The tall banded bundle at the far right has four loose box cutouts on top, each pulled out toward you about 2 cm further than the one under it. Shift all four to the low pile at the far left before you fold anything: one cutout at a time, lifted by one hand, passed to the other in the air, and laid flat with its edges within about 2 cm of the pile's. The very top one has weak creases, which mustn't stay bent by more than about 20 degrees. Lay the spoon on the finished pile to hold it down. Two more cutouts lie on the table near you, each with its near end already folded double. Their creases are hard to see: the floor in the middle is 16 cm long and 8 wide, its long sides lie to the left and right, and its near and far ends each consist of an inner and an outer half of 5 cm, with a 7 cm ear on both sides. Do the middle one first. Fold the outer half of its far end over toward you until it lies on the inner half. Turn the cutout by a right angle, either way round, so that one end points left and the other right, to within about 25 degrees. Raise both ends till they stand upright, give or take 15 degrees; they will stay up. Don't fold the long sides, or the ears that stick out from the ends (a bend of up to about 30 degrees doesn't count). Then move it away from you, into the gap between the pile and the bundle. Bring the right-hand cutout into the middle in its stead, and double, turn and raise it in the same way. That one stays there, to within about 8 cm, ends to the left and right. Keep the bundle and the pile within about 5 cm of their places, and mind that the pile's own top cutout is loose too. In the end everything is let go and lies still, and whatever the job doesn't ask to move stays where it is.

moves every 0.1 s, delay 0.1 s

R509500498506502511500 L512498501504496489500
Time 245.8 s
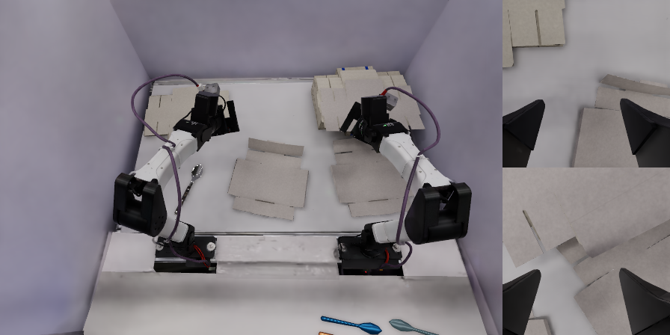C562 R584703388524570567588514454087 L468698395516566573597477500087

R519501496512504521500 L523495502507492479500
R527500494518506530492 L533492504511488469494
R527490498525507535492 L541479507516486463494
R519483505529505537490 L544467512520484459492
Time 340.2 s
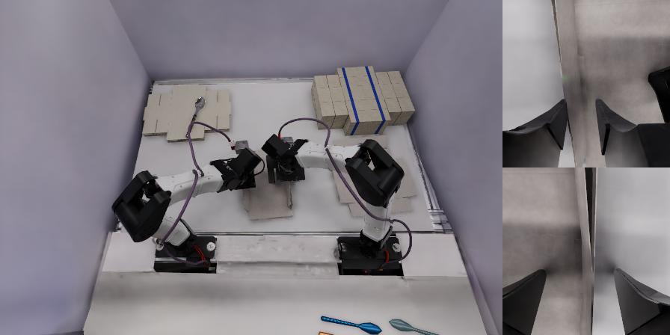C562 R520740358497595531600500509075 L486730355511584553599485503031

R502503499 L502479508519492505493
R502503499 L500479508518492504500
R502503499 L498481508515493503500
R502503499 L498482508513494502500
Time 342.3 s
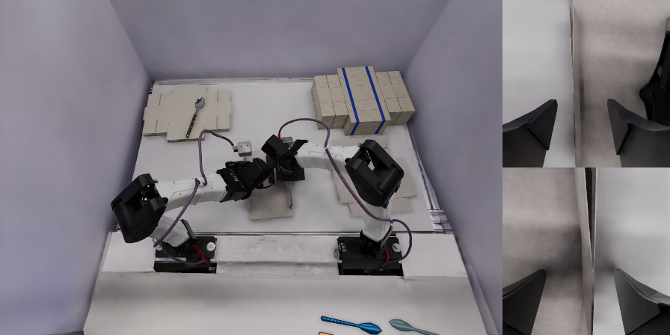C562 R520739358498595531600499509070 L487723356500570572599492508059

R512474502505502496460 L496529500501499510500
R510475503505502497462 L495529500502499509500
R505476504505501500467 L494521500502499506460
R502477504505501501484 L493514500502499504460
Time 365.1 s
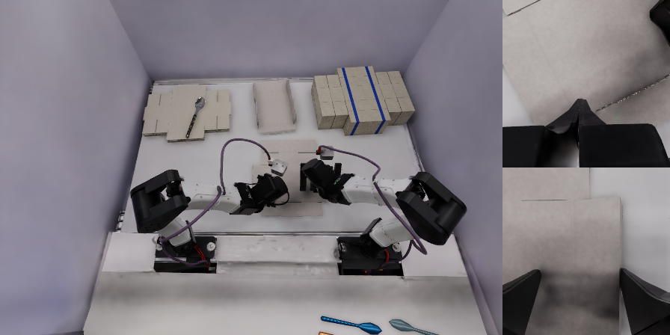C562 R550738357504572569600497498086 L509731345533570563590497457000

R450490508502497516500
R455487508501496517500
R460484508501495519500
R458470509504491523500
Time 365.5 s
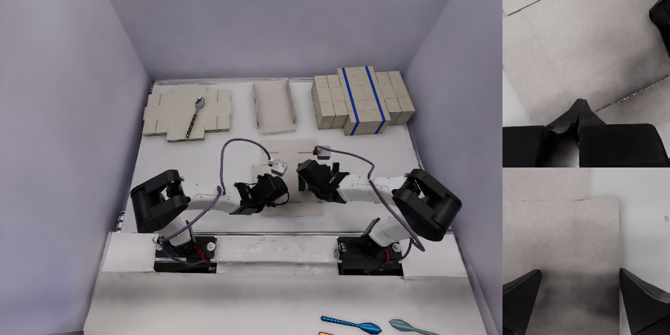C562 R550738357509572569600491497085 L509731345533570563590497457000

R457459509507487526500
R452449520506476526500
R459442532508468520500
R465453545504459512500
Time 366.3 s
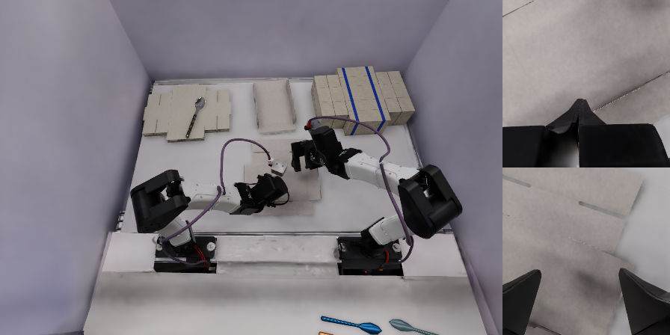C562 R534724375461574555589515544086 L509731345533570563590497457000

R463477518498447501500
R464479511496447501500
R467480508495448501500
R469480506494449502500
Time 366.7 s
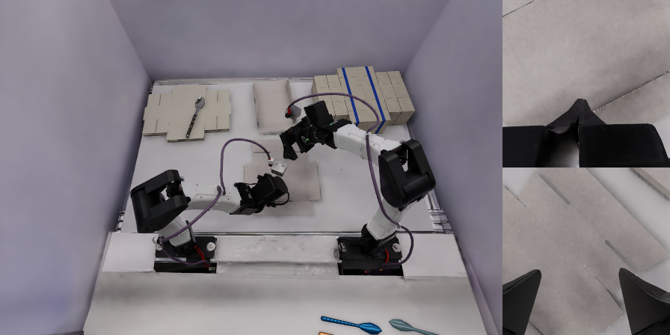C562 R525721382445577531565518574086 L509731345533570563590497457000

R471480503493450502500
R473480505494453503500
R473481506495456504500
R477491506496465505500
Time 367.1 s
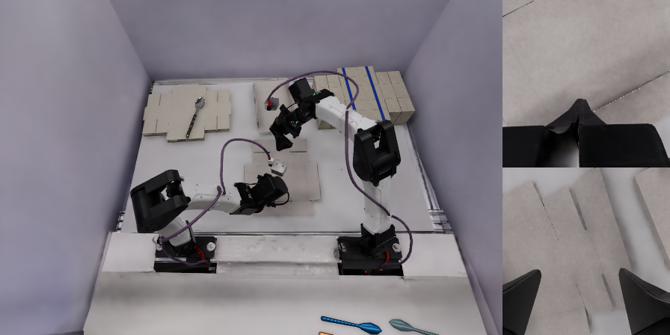C562 R515718391439580498525522594086 L509731345533570563590497457000

R481500504498472506500
R488509497497481506500
R491512496498487506500
R492506495499491506500
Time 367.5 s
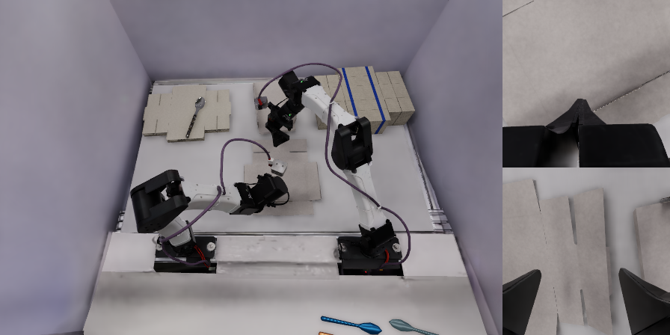C562 R512724395441579484508525597086 L509731345533570563590497457000

R492499498500494507500
R491492499501495507500
R491489499501496507500
R491488499501496507500
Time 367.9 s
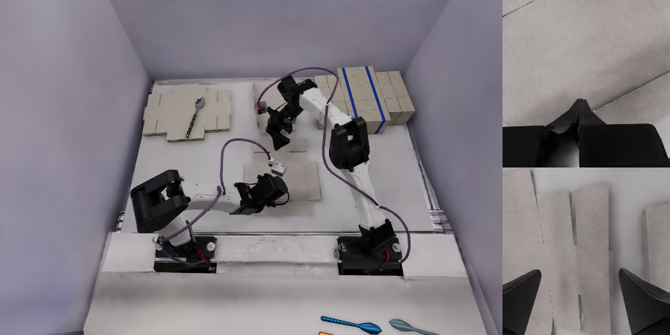C562 R512728394442579481505527596086 L509731345533570563590497457000

R491487499501497507500
R491486499501497507500
R491486500501497507500
R492487500501497507500
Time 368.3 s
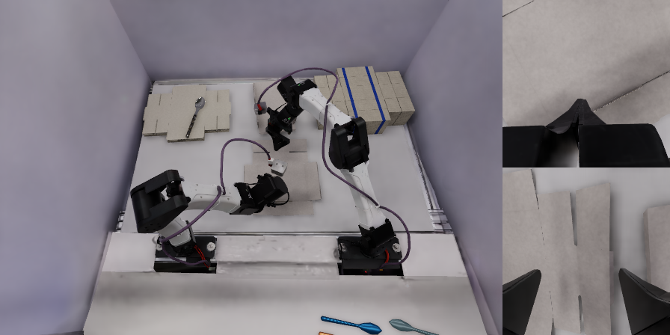C562 R512728394442579480504527596086 L509731345533570563590497457000

R494489501501498505500
R497494499500499503500
R499497499
R500499500
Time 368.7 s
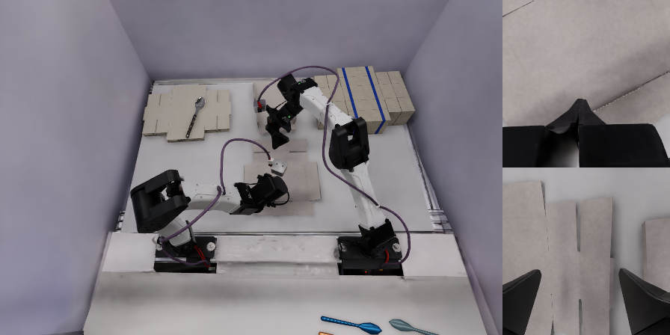C562 R510725394438575479500526596086 L509731345533570563590497457000

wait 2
R503509502 L508508503498500502500
R504519503 L515516507497500504500
R505528504501500500500 L517520508496500506500
R506535505 L517519508496500505500
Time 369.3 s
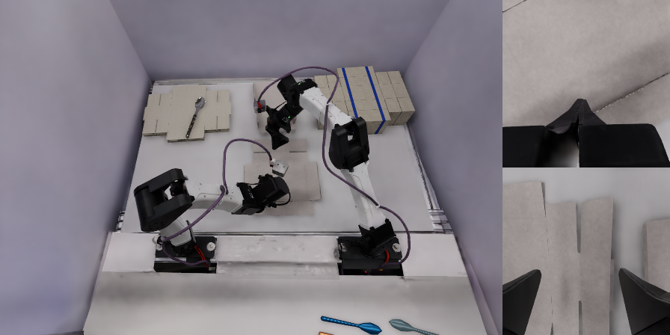C562 R510727394438575479500527596086 L510734345531572562590499457000

R504521502 L513512506497500503500
R502506500503501501500 L509508505
R502496496503501501494 L507508505498500501500
R501488493503501501494 L507509505
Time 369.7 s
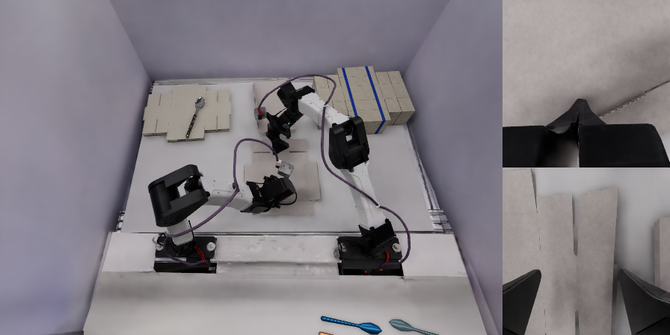C562 R511734392439576477499529596086 L512738345528575560590502456000

R500476494505501502493 L507509505
R500471494505502502500 L507509505
R500472490506502502494 L508508505
R500474485506502501495 L508508505
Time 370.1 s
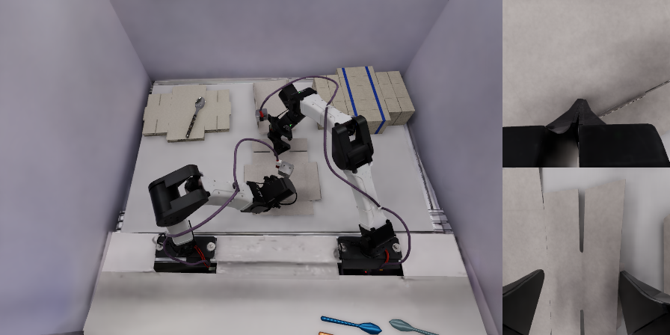C562 R511731390438575479499526596078 L512738345528575560590502456000

R499479479509502501488 L508508505
R499483475512502500490 L507508505
R499491473514502499480 L507508505
R498496478515503499485 L508508505
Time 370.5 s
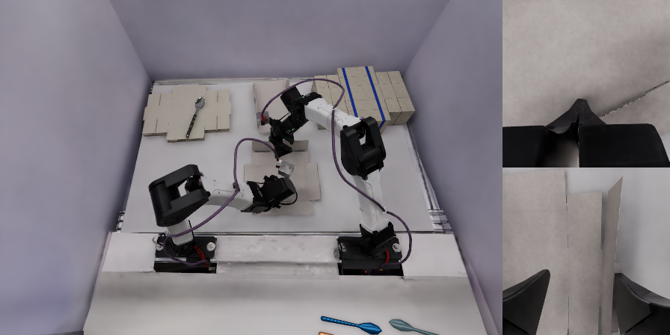C562 R512727382437575482497521598065 L512738345527575560590502456000

R498505486513504499484 L507508505
R499512491511504500492 L507508505
R499518497509504500494 L507508505
R500521500507504500500 L508508505
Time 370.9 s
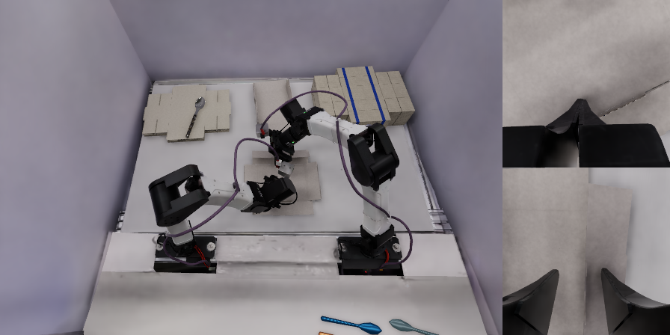C562 R511730375437577489496512599047 L512738345527575560590502456000

R500522502505504499500 L512506507500499498500
R500522503505504499500 L516503508501499495500
R500517503504504499500 L524496512503499490500
R500513503503504499500 L533489516505499485500
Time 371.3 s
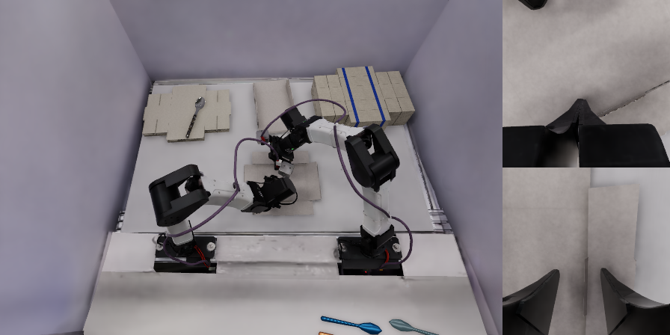C562 R511736374436577491497508600046 L512738345527575560590502456000

R501496503504504500500 L527479513505499484500
R501482503506503502500 L521470510506499483500
R507474505506503502500 L511463506506500484500
R512466508507503502500 L493461498505501488500
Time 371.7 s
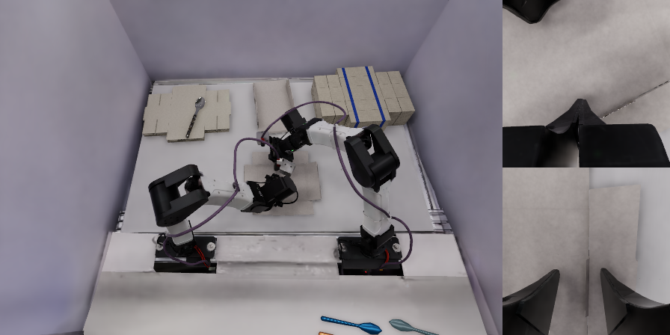C562 R511736374436576493497507600046 L515735346532572562590498456000

R530473516504502498500 L478472490505503493500
R546484522500502493500 L470486485506506497500
R562494530496501489493 L464500482507508501500
R569502531494500487493 L465504481509510502500
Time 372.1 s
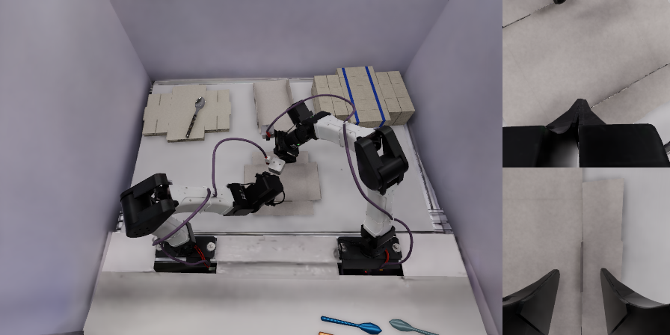C562 R517728378436577496499504600045 L508727344540565564588491454000

R571512524491498484492 L469500482511511500500
R572518516488497482500 L471496484512511498500
R566518508489497483491 L473497487511509500500
R561516504491497484493 L474500489510508503500
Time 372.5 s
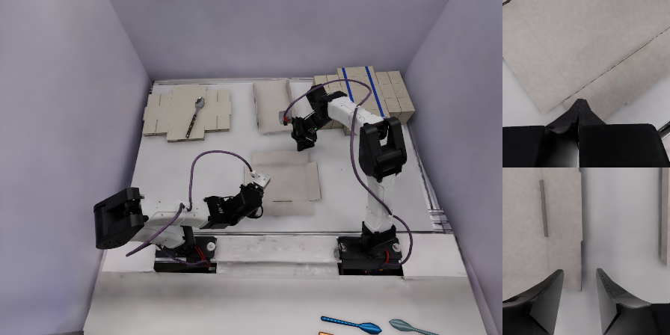C562 R536728390444582492501510600036 L496729336547562564583495444000

R545517489493497487480 L479507494505505510500
R531518480495497490484 L479517496501503517500
R519519476497498493474 L481523499498501521500
R516519474498499494484 L483523499498500522500
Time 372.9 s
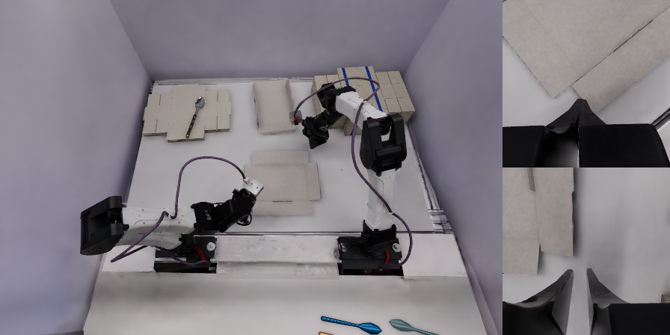C562 R547733389451586486500516599012 L491730332548561563579501439000

R512508485502500496492 L489513501499500516500
R509499496506500497500 L496503503500500511500
R507494502507500498500 L500497505501500505500
R507495503505500497500 L503495505502500503500
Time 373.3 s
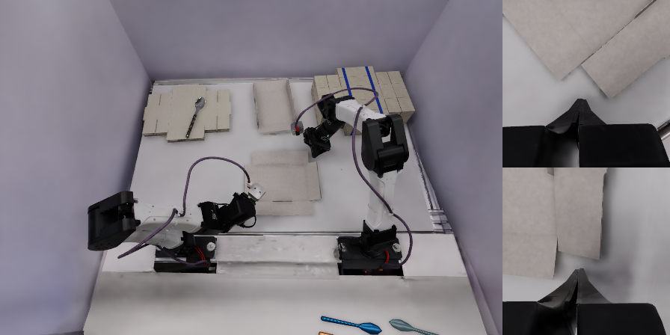C562 R549737382452586482500520598000 L486737331538571560578511438000

R507497501504500497500 L503494505502500502500
R507497501503500497500 L504494505
R507497500503500497500 L503494506
R507497500503500497500 L504494506
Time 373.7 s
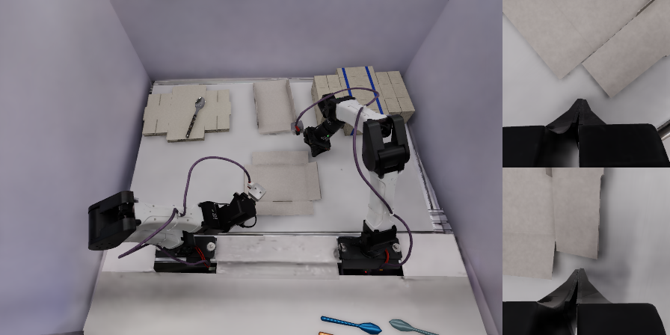C562 R549737383452586483499519598000 L486737331537571560577513438000

R507497500502500497500 L504495505
R505497501502500498500 L502497503
R503499501 L500499502
L499499502
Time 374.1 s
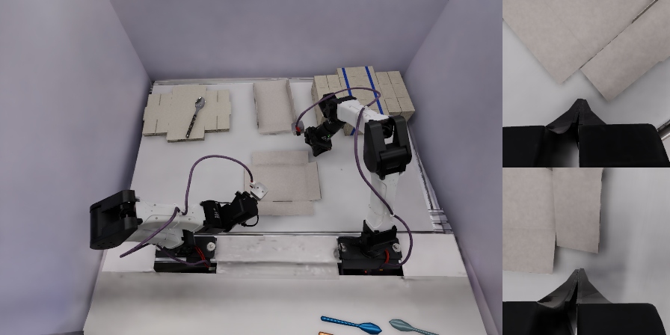C562 R550736383454588485499517599000 L487736332537571560577514437000

hold
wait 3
R498501498 L502501503499499500500
R497501496500501500500 L505501505498499500500
R495502492501503501500 L506504510496498501500
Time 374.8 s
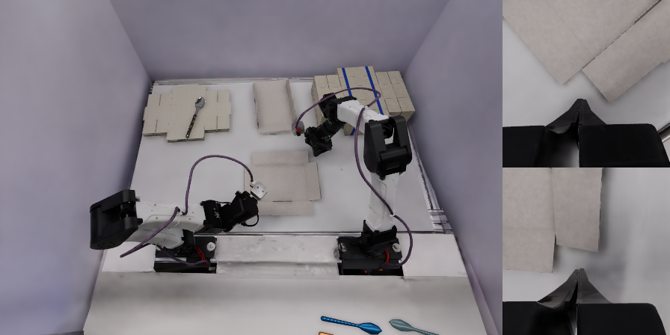C562 R551737383455588485499516599000 L487736333535571561577515438000

R494502491502505501500 L508506513494498501500
R496501487502513501500 L505506518490497500500
R498500486502520502500 L502505522487497498500
R504500480501530502500 L498502528486495496500
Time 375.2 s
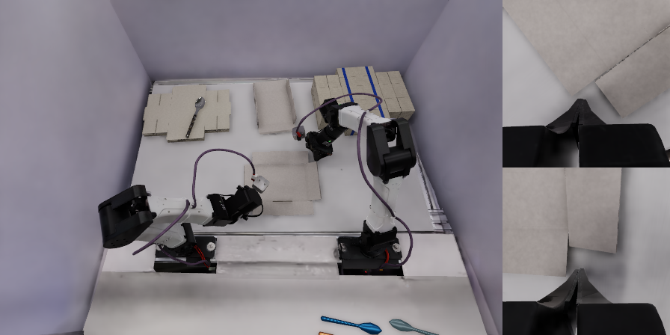C562 R551738378454588488504516599000 L486737338528575559580515443000

R508499478501536502500 L495502530484495495500
R509498474500540502500 L497503532484496495500
R507498474500542502500 L498503533485497494500
R503499474499544502500 L501503534488500493500
